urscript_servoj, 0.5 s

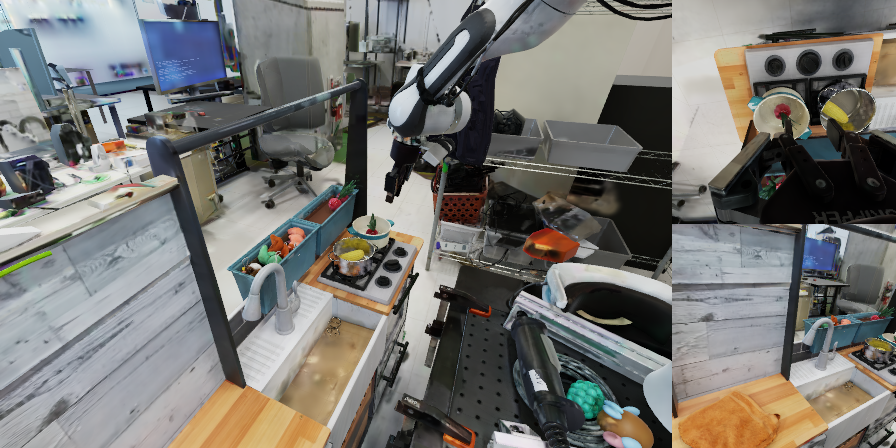R joints -42 39 8 -103 -1 151 -34, 571 -379 232, 16 -1 -99, 3 100 -1, 46. Camera 306 434 644, 41 -75 -52, -88 -48 0
servoj([-0.7391, 0.6871, 0.1439, -1.8058, -0.0121, 2.6377, -0.5934])
rq_move(124)

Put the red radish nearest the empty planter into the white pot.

servoj([-0.7581, 0.6871, 0.1674, -1.8079, -0.0216, 2.6410, -0.6201])
rq_move(123)
